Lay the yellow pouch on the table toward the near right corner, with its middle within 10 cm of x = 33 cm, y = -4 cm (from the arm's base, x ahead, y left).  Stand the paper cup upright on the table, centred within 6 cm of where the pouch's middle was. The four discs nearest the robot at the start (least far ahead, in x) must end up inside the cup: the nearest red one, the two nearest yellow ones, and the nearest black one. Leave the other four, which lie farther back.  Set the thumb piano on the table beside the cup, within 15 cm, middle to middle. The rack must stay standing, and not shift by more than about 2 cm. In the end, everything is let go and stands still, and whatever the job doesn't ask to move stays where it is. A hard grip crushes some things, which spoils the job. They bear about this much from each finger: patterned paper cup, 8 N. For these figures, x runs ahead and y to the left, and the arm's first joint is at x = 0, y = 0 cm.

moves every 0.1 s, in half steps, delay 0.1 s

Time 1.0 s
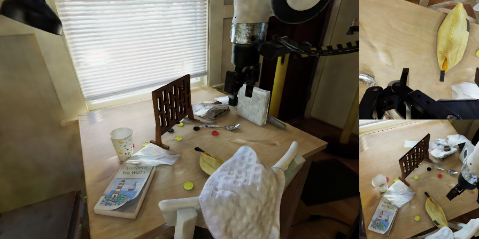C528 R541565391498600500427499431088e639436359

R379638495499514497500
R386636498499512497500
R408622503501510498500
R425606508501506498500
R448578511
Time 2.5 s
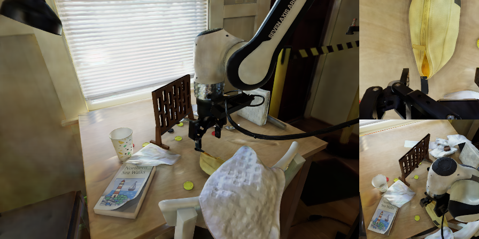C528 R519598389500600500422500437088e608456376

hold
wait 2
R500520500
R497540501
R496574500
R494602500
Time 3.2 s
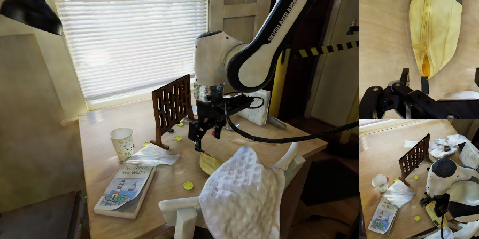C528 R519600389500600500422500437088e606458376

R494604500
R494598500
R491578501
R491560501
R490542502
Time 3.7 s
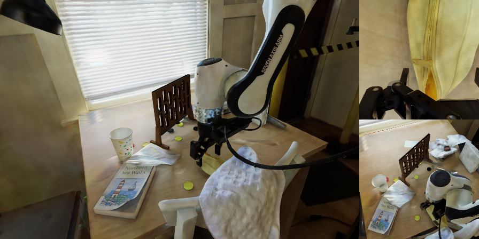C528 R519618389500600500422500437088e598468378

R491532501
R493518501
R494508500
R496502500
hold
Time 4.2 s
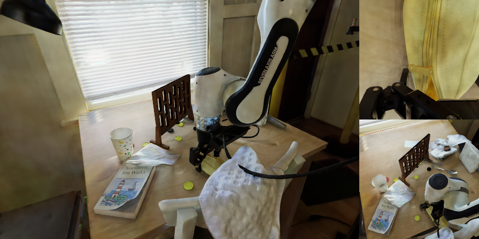C528 R518623389500600500422500437088e596472379

hold
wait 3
R500500500500502500460
R500500500500502500460
R500500500500500500460
R500500500500500500460
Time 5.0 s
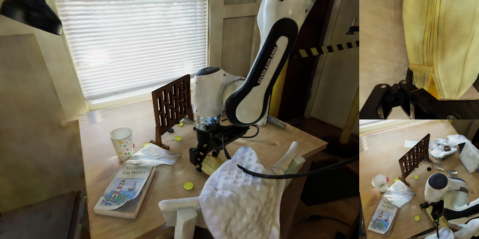C528 R518623390500600500422500438075e596472379

R502502496498500499460
R502502496498500499460
R502502496498500499460
R502502496
R502502496
R502502496
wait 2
R502502496
R502502496
R502502496
R506482511
R508464527
R524426557500496500490
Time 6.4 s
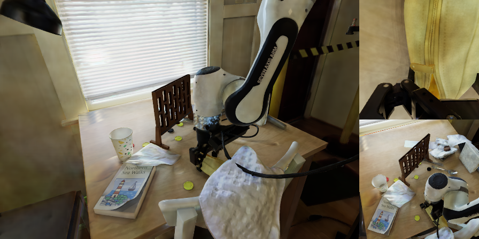C528 R518623390500600500421500438073e596471379

R540390586501492498490
R579376597501474498490
R615376593500456500490
R656402573500442500490
R681428555501432498490
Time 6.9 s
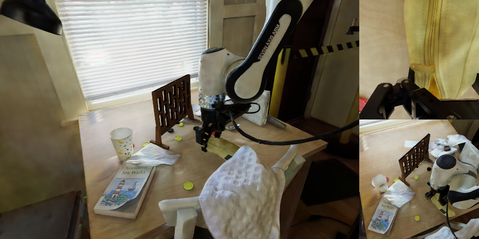C528 R526611405500600499431499428073e606464385

R690454537503428499490
R689470528504424502490
R687484523505422504490
R686492521505422504490
R683502519505426504490
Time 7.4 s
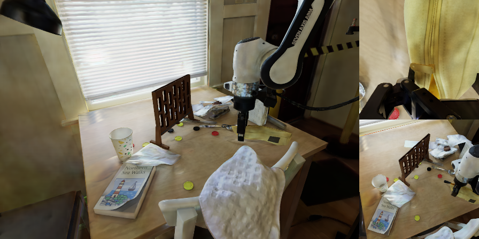C528 R558609414502600497469498405073e622453390

R680510516505428504490
R661522514507444505490
R644532514507460505490
R596536507505476504490
R551542502505486504490
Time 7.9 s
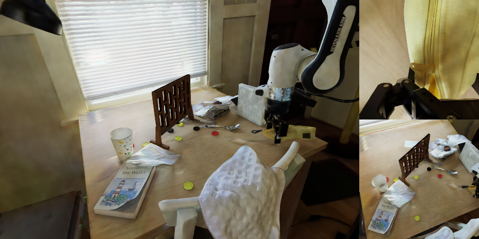C528 R589616417502600498504498400073e631451395

R515538500505490504490
R498532499503494503490
R490516502503496503490
R492504510505498504490
R494500510505498504490
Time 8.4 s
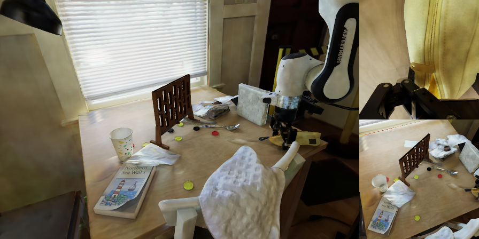C528 R594623416502600498509498400073e627456397

R494500510
R494500510
R494500510
R494500508
R496500505
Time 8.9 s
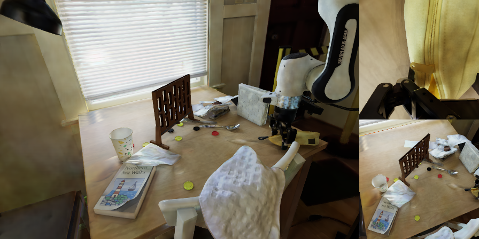C528 R593623417501600499510499400072e626456397

R496500505
R497500503
hold
hold
hold
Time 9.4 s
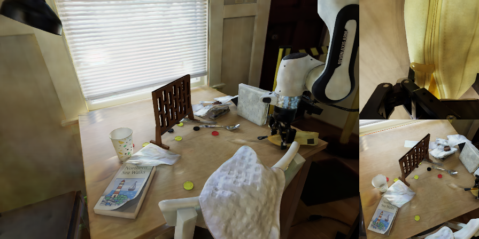C528 R593623417500600500510500400072e626456397

hold
R500476500500500500515
R500454500500500500515
R494418498500500500515
R493386497500500500510
R456370491502500501500
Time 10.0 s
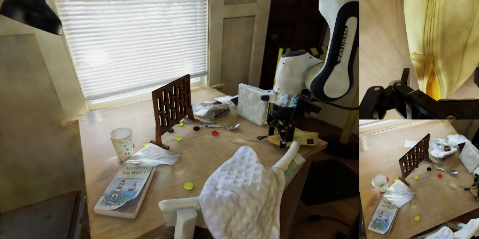C528 R589619418498600499509500400087e628454396

R425366482505500504500
R390384468506496511500
R367404460507494520500
R353426463505502526500
R344440470502514531500
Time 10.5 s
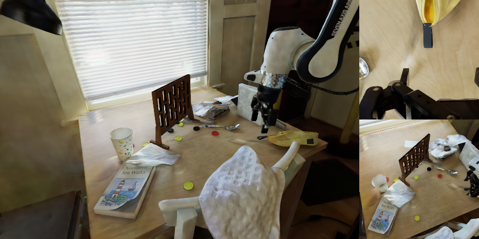C528 R566600415487599503509504401088e635445387

R332452472500524532500
R322462470497530533500
R317472472497532533500
R313478475499534534500
R310484478500536532500
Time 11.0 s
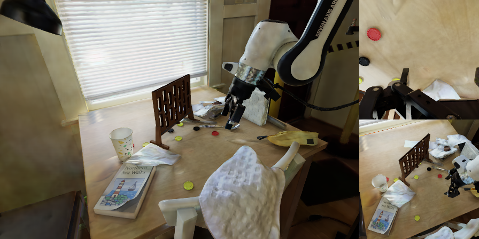C528 R532590409464593508493506400088e624448382

R307486481502538533500
R303488484505538535500
R301490489507538535500
R300496493509534536500
R295500498509532536500
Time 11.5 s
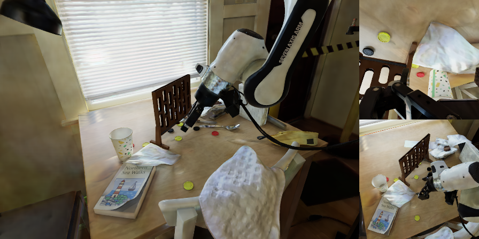C528 R496586403447583519470503405088e602459367

R306512509507524531500
R316520515505518526500
R346532527504512517500
R373538536502510510500
R410538539500508504500
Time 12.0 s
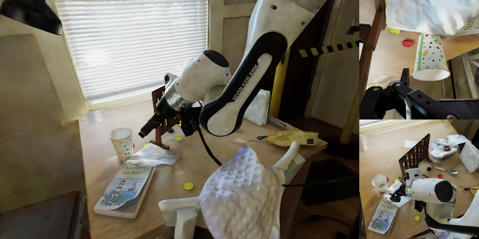C528 R463588400436572528460501408088e586479354

R438532535497508501500
R464520529496508498500
R483510525496508498500
R495502524496508498500
R500500522494508498500
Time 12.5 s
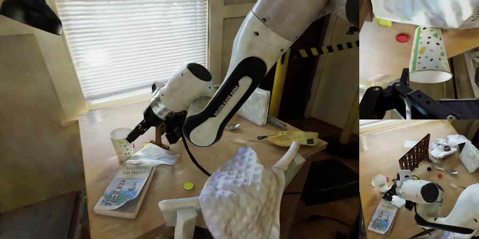C528 R453592402435569530460502408088e581491354

R504500521495508496500
R505500519495508496500
R506498518497506497500
R504498510
R504500506
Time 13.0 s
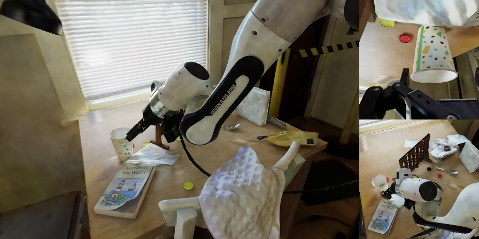C528 R453592405436570531456500410088e581492355

hold
hold
hold
hold
hold
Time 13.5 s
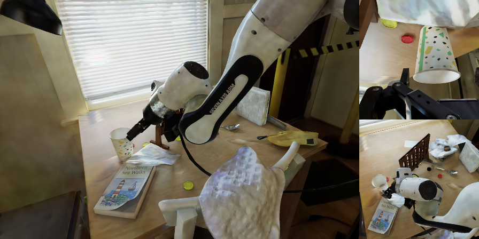C528 R453593405437571531456501410088e581492355

hold
hold
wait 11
R488516504
R474530506
R455546514
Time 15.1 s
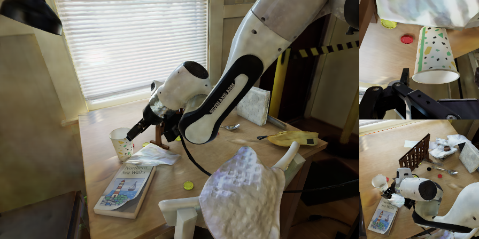C528 R453593405437571531456501410088e581492355

R437562522499498502500
R434566525
R433564526501498507500
R436558523503498508500
R439552518503498508500
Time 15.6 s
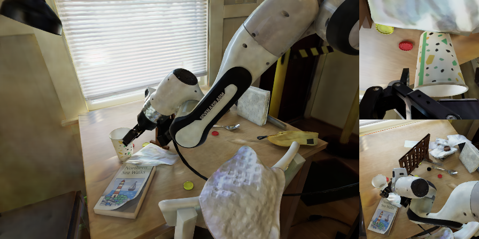C528 R448601408439573530456500410088e579502359

R443546511504498506500
R449540509501498507500
R459530505501498507500
R469520502501500507500
R477516499502500505500
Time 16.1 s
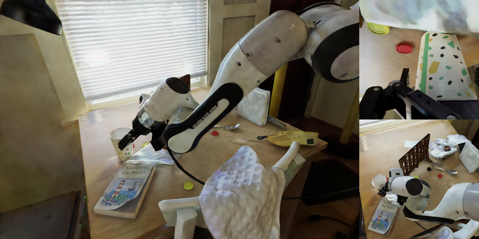C528 R442606411438573530457500410088e579515362

R482512497
R484512496
R488512497
R490510498
R489504500
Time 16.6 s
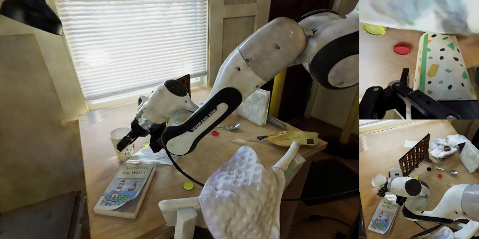C528 R440608411438572530457500410088e579518363

R490496498
R493492497
R496492498
R501494498
hold
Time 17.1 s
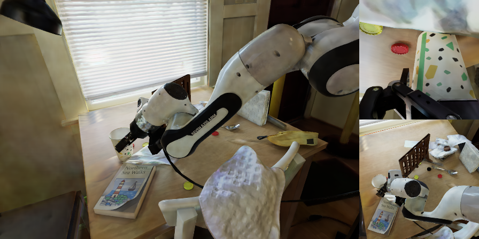C528 R439608411436571530457500410088e579522363

R504500500
R504500500
R504500500
R504500502
R504500502
R504500500
R504500500
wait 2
R500494500
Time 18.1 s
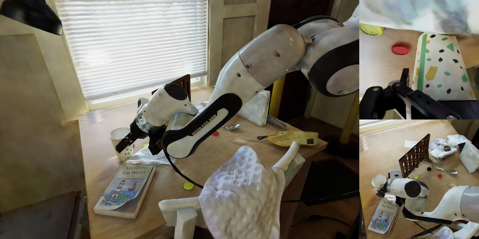C528 R439609411437571530457500410088e579522363

R500494500
R500496500
hold
hold
hold
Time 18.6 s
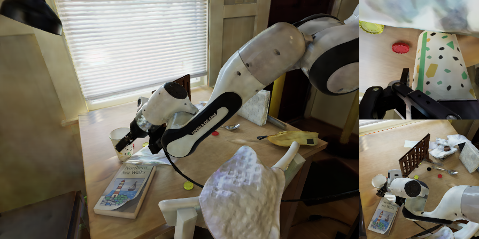C528 R439608411437571531457500410088e579521363

hold
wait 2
R500500500499500502494
R500500500499500502494
R500502500500500500495
hold
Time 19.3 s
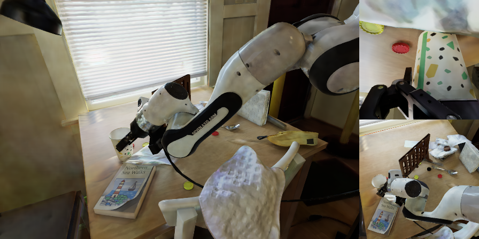C528 R439608411436571531457500410081e579520363

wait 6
R498488499
R497474501
R496460500
R497450501
R499432502
R501416503
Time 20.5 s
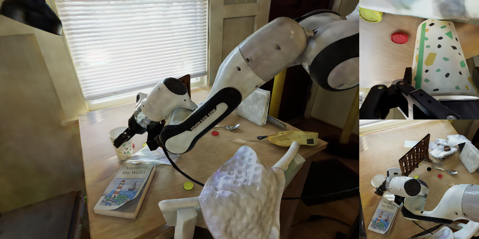C528 R438603411435570531457500410081e579517363

R513392495498494495500
R523374486498488495500
R550372469499480493500
R571374458499472493500
R601392444500466494500
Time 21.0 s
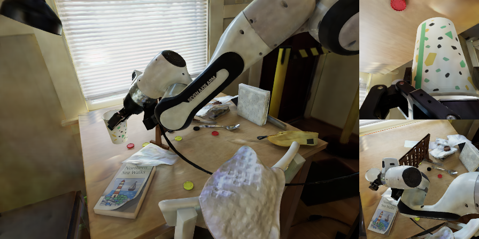C528 R437582410433569528461499408081e581499364

R623406434500460494500
R646430428502458494500
R659446429502456494500
R670466434503456497500
R673480442503458497500
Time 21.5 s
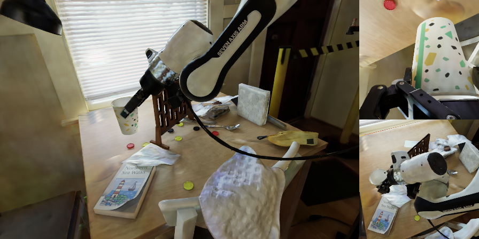C528 R455567399430570511483498402081e594472374

R671496452505458498500
R668508459506460500500
R661518467506460502500
R654526473505460504500
R645536480503462503500
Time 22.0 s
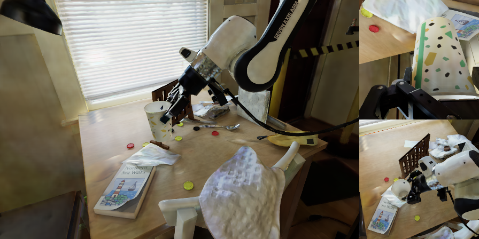C528 R484570388431572492510498400081e613461391

R635542487502462505500
R623552490501464507500
R612560492499464508500
R598570497498468510500
R590578502496474509500
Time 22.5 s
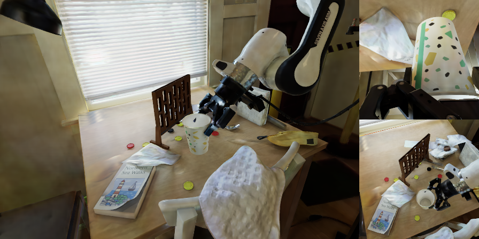C528 R512581383437574477534499406081e630464408

R567586506496482509500
R550592510496488509500
R521582513498494510500
R499568513500498511500
R483552515502500510500
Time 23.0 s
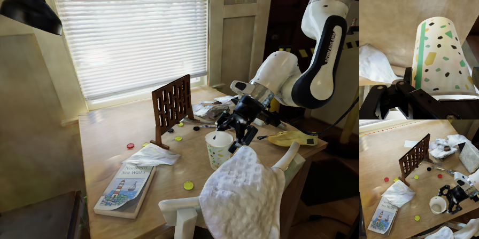C528 R528598382439573468544497410081e637476419

R475542518503502508500
R471534523503502508500
R474532526503502508500
R475522529503504508500
R478516528503504508500
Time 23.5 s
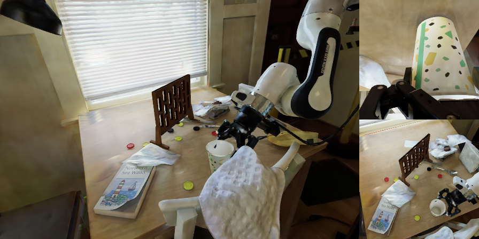C528 R528605380439572467545497411081e633482421

R480510527503504508500
R480508527504502506500
R480506527506502507500
R482506523504502506500
R488506514
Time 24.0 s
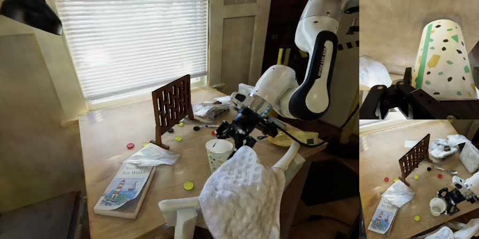C528 R527606383437571468544499410081e633484422

R493504506
hold
hold
hold
hold
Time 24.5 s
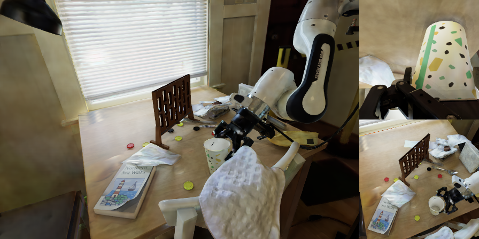C528 R525607384436570469544500410081e632485422

hold
hold
hold
hold
hold
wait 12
